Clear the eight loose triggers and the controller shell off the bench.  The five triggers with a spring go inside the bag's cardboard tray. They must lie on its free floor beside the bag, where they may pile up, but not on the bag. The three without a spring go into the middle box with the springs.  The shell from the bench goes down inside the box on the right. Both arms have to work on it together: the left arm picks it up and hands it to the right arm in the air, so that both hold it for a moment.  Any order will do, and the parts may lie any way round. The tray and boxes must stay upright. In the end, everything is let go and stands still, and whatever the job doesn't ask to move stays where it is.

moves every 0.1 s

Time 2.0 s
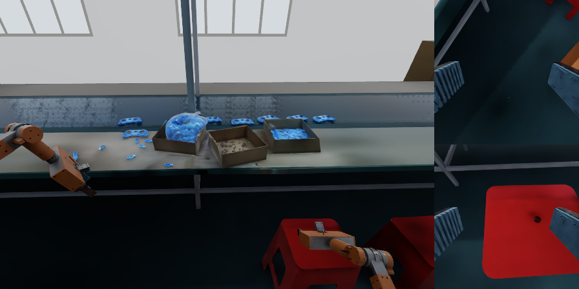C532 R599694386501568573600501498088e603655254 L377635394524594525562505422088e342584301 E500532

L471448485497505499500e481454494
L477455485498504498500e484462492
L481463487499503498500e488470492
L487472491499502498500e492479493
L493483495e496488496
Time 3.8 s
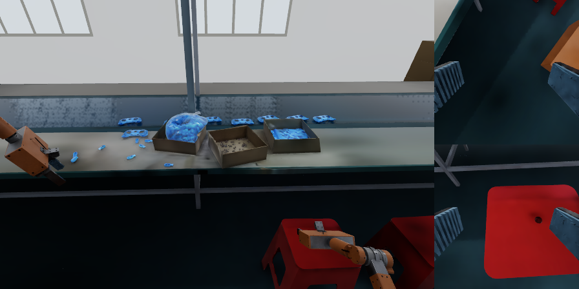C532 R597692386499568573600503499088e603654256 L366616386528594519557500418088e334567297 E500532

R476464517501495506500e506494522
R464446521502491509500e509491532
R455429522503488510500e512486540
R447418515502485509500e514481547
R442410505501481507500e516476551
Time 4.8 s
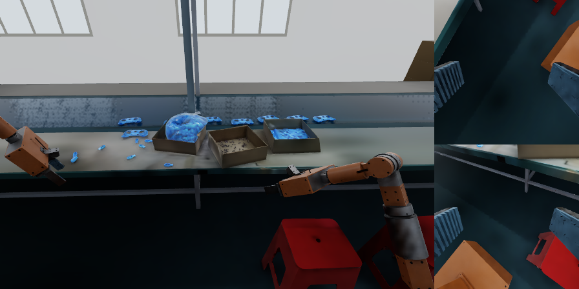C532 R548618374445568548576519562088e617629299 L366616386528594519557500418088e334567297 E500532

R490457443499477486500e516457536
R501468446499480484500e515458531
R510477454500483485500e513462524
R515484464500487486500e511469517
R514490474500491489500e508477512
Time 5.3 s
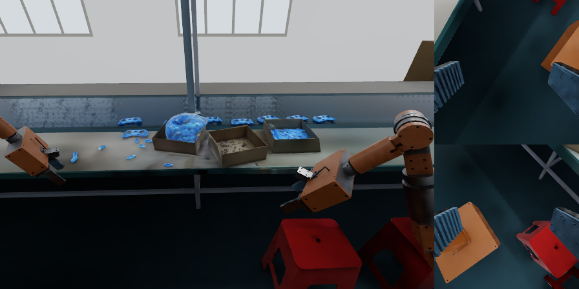C532 R550605349452583529555503583088e623611312 L366616386528594519557500418088e334567297 E500532

R508494486501495494500e505487507
R503498495e502495502
hold
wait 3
B505500500
B510501500
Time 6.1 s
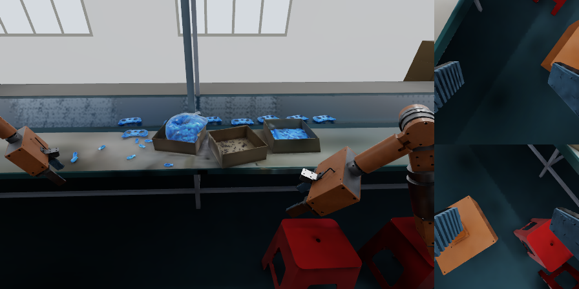C532 R552604346454584528553501585088e625608314 L366616386528594519557500418088e334567298 E500532

B515501500
B518501500
B519502500
B519502500
B519502500
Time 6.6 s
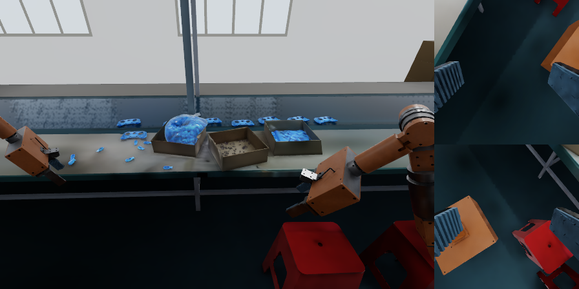C532 R552605347454584528553501585088e625608315 L367616387528594519557500418088e335567298 E500532

B519502500
B519503500
B519503500
B519503500
B519503500
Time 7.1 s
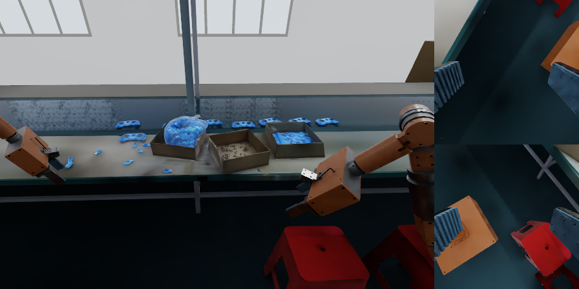C532 R551605347454584528553501585088e624608314 L366617387528594519557500418088e334567299 E500532

B519503500
B519503500
B519502500
B519502500
B519502500
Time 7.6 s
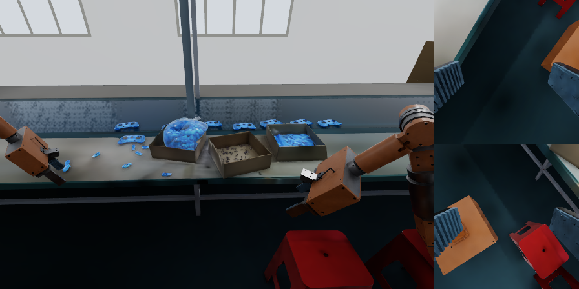C532 R553604348454584528553501585088e626607316 L367616387528594519557500418088e335566299 E500532

B519503500
B518503500
B518503500
B518503500
B519503500
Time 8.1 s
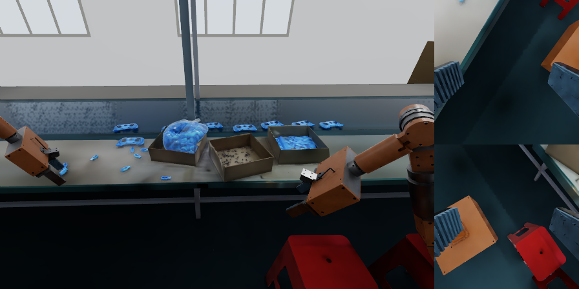C532 R552606350454584528553501585088e625609317 L367618389528594519557500418088e334568301 E500532

B519503500
B519502500
B519502500
B519502500
B519503500
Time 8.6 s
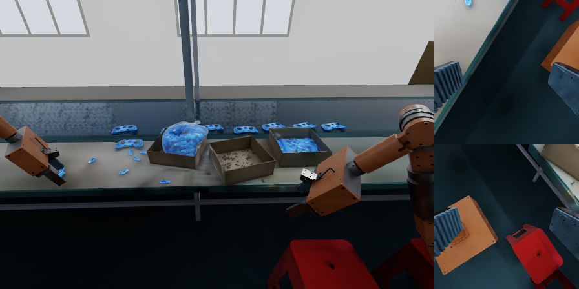C532 R552604347454584528553501585088e625607314 L367616387528594519557500418088e334566298 E500532

B519503501
B519503501
B519503500
B519503500
B519503500
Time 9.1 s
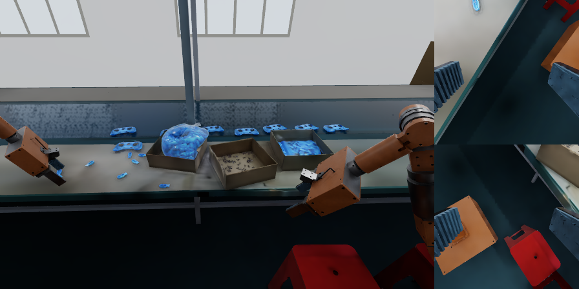C532 R553604345454584528553501585088e626608312 L368616385528594519557500418088e336566296 E500532

B519502500
B519502500
B519502500
B519503500
B519503500
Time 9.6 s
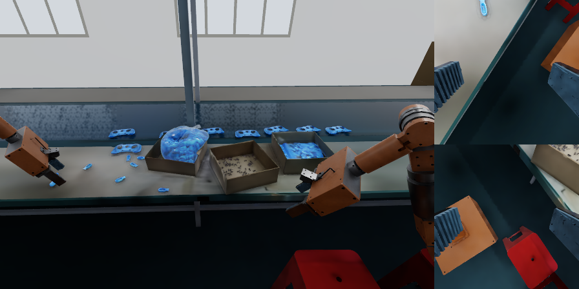C531 R552604348454584528553501585088e624608316 L367616389528594519557500418088e334567301 E500532

B519503500
B519503500
B519503500
B519503500
B519502500
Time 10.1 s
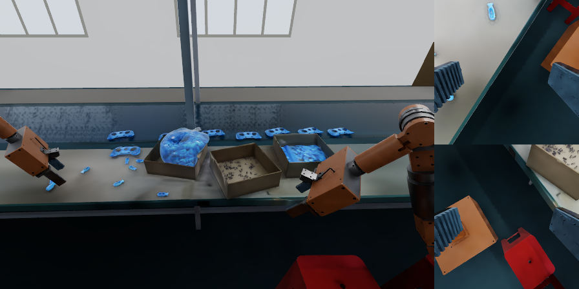C532 R553604346454584528552501585088e626607314 L368616385528594519558500418088e336566296 E500532

B519502500
B519502500
B519503500
B519503500
B519503500
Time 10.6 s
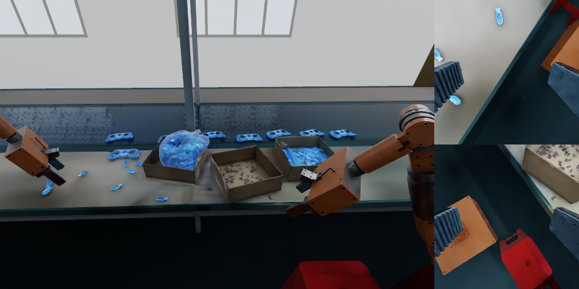C532 R552604349454584528553501585088e625608317 L367616389528594519557500418088e335566300 E500532

B518503500
B518503500
B518503500
B519502500
B519502500
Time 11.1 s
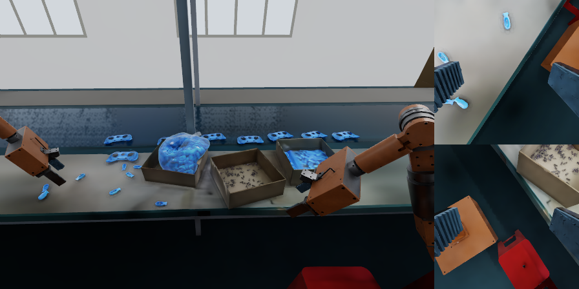C532 R551602346454584528553501585088e624606314 L366614387528594519557500418088e333565298 E500532

B519502500
B519503500
B519503500
B519503500
B519503500
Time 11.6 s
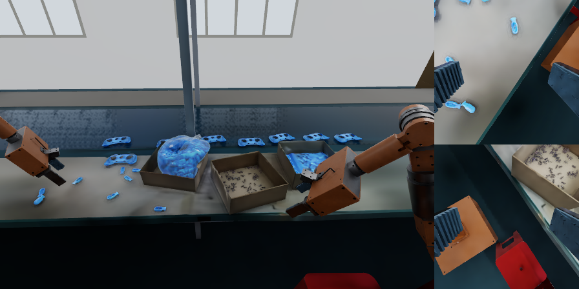C532 R552607342454584528553501585088e625610309 L367619381528594519557500418088e335569293 E500532

B519503500
B519502500
B519502500
B519502500
B519503500
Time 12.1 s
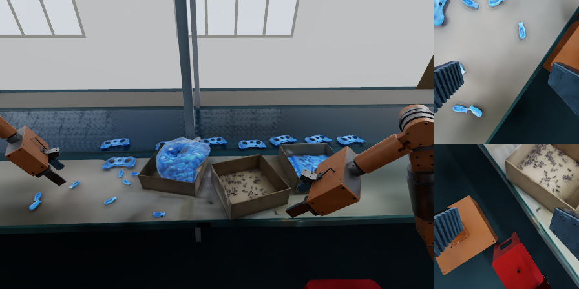C532 R551603345454584528553501585088e624606313 L366615385528594519557500418088e333565297 E500532

B519503500
B519503500
B519503500
B519503500
B519503500
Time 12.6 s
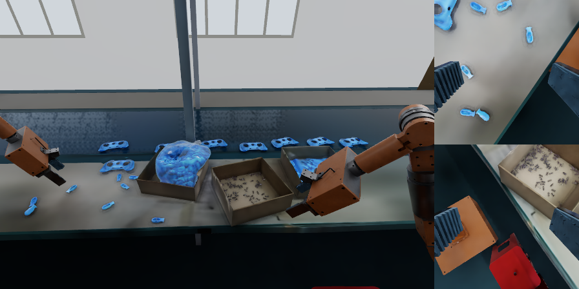C531 R557606347454584528553501585088e630609315 L371617386528594519557500418088e339568298 E500532

B519502500
B519502500
B519502500
B519503500
B519503500
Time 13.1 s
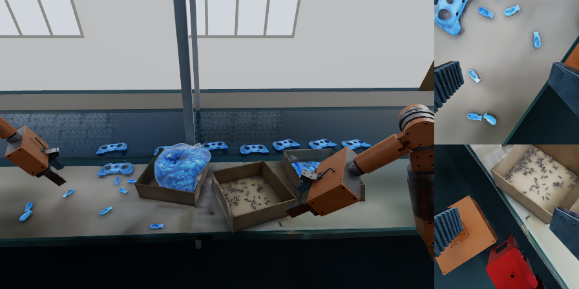C532 R555608351454584528553501585088e627612318 L369620391528594519557500418088e337570303 E500532

B518503500
B518503500
B519503500
B519503500
B519502500
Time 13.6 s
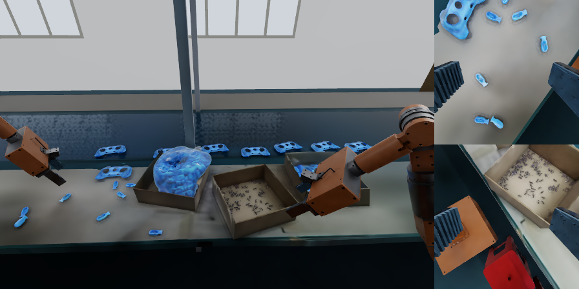C532 R551605347454584528553501584088e624608314 L366616387528594519557500418088e334567299 E500532

B519502500
B519502500
B519503500
B519503500
B519503500
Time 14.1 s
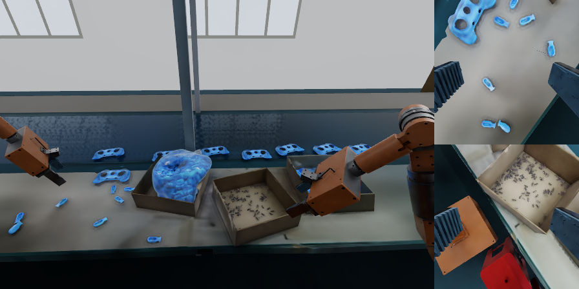C531 R552605348454584528553501585088e625608316 L367616388528594519557500418088e335567300 E500532

B519503500
B519503500
B519503500
B519502500
B519502500
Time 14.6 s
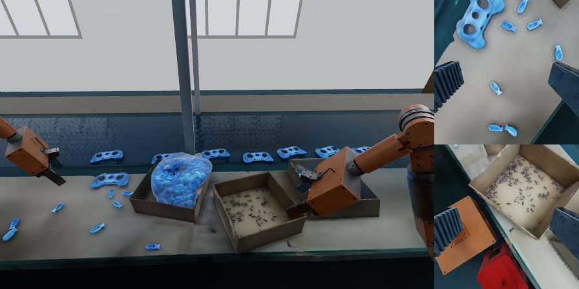C532 R552606348454584528553501585088e625610315 L367618387528594519557500418088e335568299 E500532

B519502500
B519503500
B519503500
B519503500
B519503500
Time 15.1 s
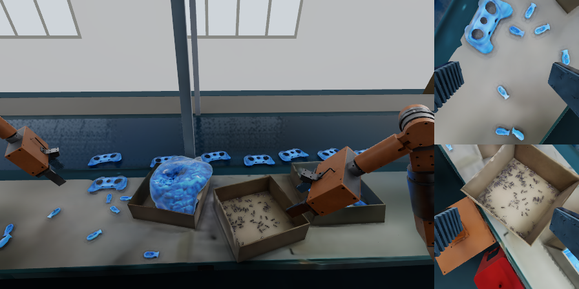C532 R551603347454584528553501585088e624606315 L366614386528594519557500418088e334565298 E500532

B519503500
B519503500
B519502500
B518502500
B518502500
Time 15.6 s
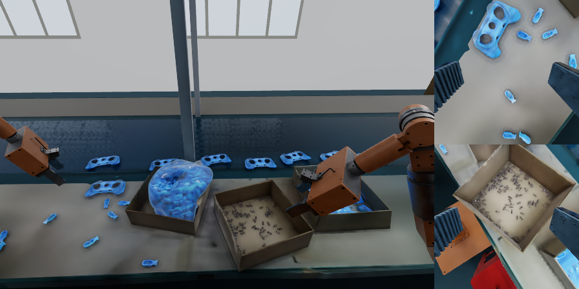C531 R555603348454584528553501585088e628607315 L370615387528594519557500418088e338566298 E500532

B518503500
B519503500
B519503500
B514502500
B509502500
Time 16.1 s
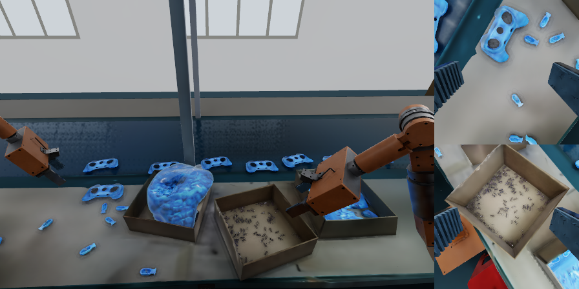C532 R551604348454584528553501585088e623607315 L366615388528594519557500418088e333566299 E501533

hold
hold
hold
hold
E557584
E557584
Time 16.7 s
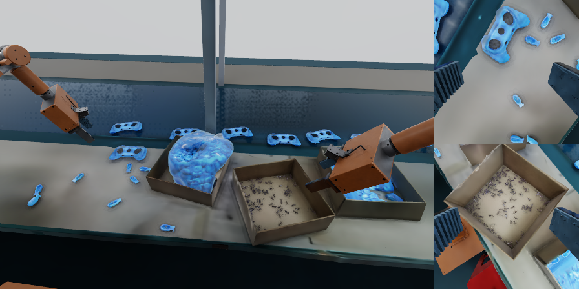C541 R562605339458584533562501578088e630609298 L382617400530594516547500412088e340568316 E507541

E524542
E502507
hold
hold
L501504503e503501502
L505515511499501502500e514505510
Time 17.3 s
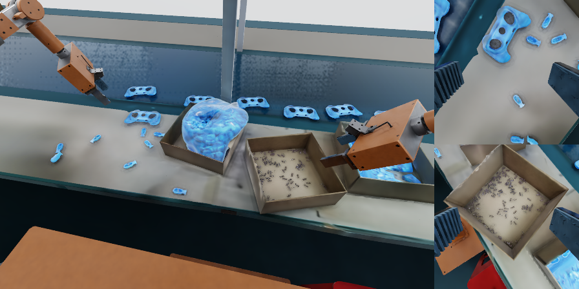C549 R574601333460584537569501573088e639605287 L400614410531594513540500408088e354564330 E511548

L511528520498503505500e528509520
L519538524497504506500e540511526
L523544522497505508500e547512527
L523544518497506509500e550511525
L521540513496506509500e549509521
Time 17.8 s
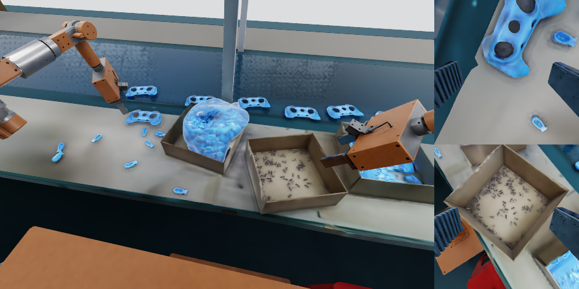C549 R574601333461584537569501573088e639605287 L409635421518598506532500405088e373569341 E511548

L518531508497505508500e542506516
L513517504498504505500e526504509
L506506501e511501503
L502501500
hold
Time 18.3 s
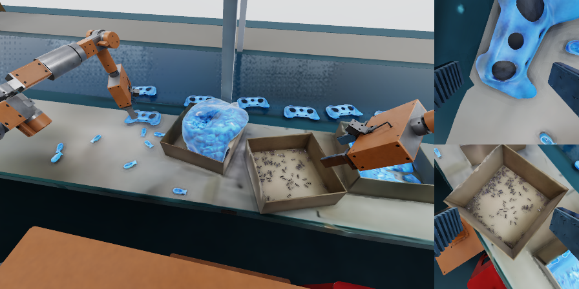C549 R574601333461584537569501573088e639605287 L414642423512599503528499404088e384571345 E511548

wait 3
L500504500
L500508501
L500508501
L500508500500501500500e505513499
L500507500e505514499
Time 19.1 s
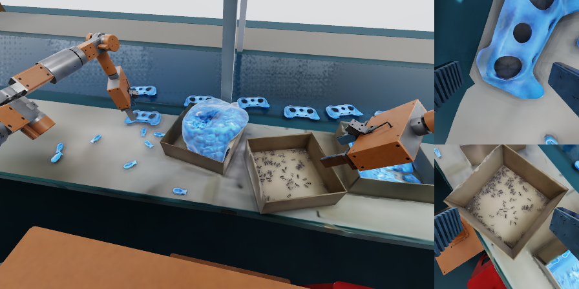C549 R574601333461584537569501573088e639605287 L412645423511599503528500404088e385574345 E511548

L502508499
L500506500
L500505501500501500500
L500504500
L501504500
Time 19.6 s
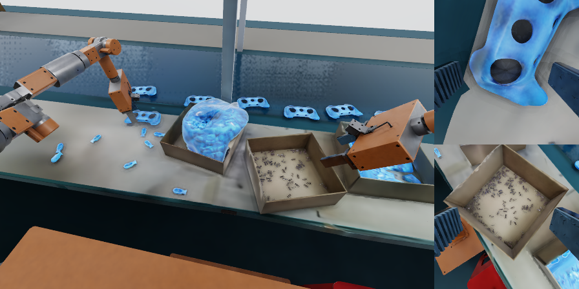C549 R574601333461584537569501573088e639605287 L413648423512599503527500404088e386576345 E511548

L500504500e505508499
L500504500e505509499
L501505500
L501504500500501500500
L500504500
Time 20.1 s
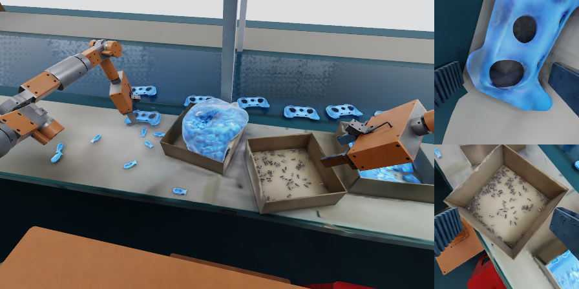C549 R574601333461584537569501573088e639605287 L413650423512599503526500403088e387579345 E511548

L500504500
L500504500
L500504501
L500503500
Le504506499
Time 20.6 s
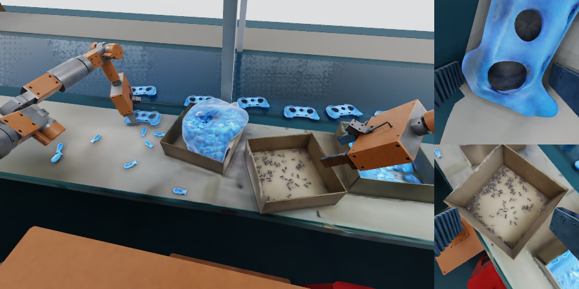C549 R574601333461584537569501573088e639605287 L412652423511599503526500404088e388579345 E511548

Le504505500
hold
hold
hold
hold
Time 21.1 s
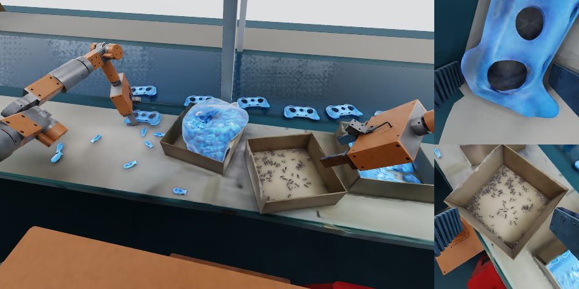C549 R574601333461584537569501573088e639605287 L412652423512599503527500404088e388581344 E511548

hold
L499500500500501500493
L500500500500501500493
L500500501500500500486
L500500500500500500486
L500500500500500500486
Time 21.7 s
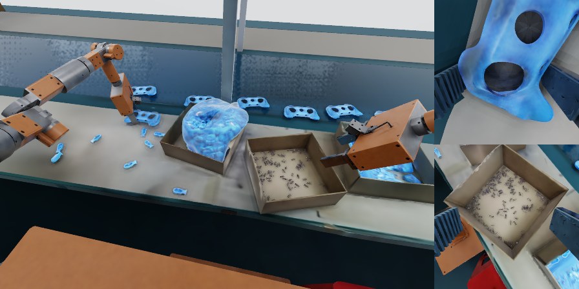C549 R574601333461584537569501573088e639605287 L413652423512599503526500403074e389581345 E511548

L499501500500500500486
L500500500500500500486
L500500500500500500493
L500500500500500500493
L500494500500500500493
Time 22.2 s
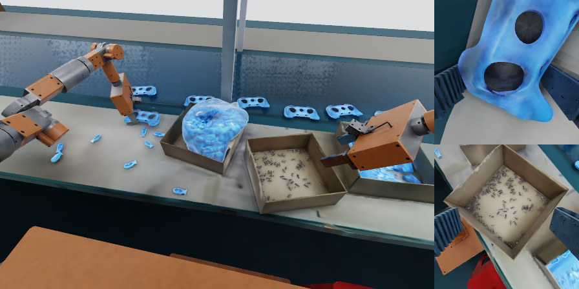C549 R574601333461584537569501573088e639605287 L413652423512599502526499403074e389580345 E511548

L500488500
L500486500
L500489501
L500495501
hold
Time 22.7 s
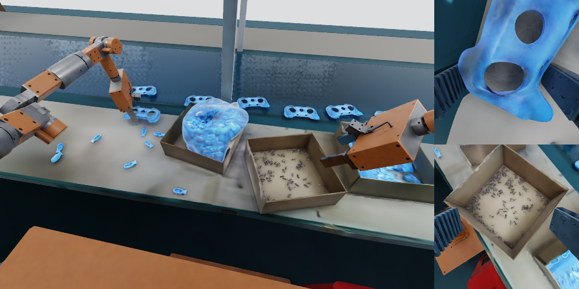C549 R574601333461584537569501573088e639605287 L413647423512599503525500403074e389579345 E511548

hold
hold
L503497499e500500500
L513488496500500499490e499498500
L525476493500500497490e498496501
L534465487499500496490e498494501
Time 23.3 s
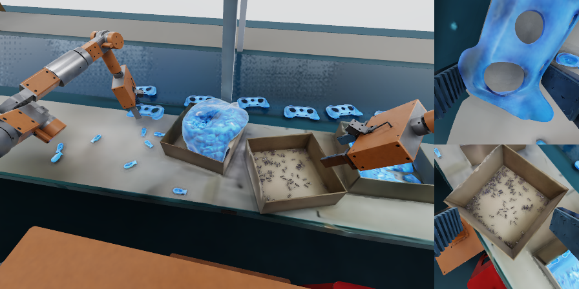C549 R574601333461584537569501573088e639605287 L421640421515599502525498403074e388578345 E511548

L539457480498500496490e498492501
L541451472499500497490e497491501
L540448464499501499490e496490501
L535449456498502500490e496489501
L528451451499503502490e496489501
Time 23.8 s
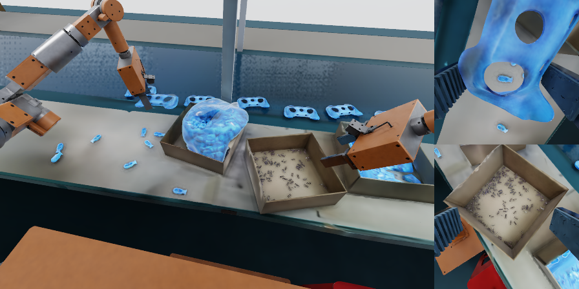C549 R574601333461584537569501573088e639605287 L441614402517598498524493403074e387573346 E511549

L519456449500503504490e496490500
L511462449501503505490e496490500
L504468453502502506490e496491500
L498474459503502507490e497492500
L496480466503502506490e498493500
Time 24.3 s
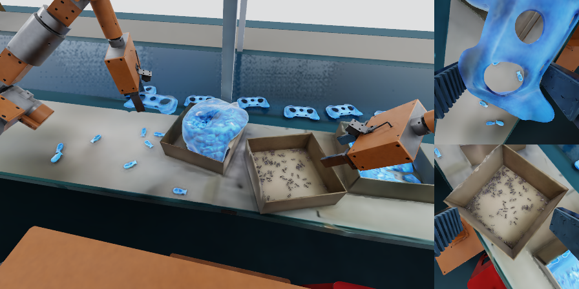C549 R574601333461584537569501573088e639605287 L444597377507600499521498402074e385568346 E511549

L495487475503501504490e498495500
L496493487502501503490e498497500
L498497496e500498500
hold
hold
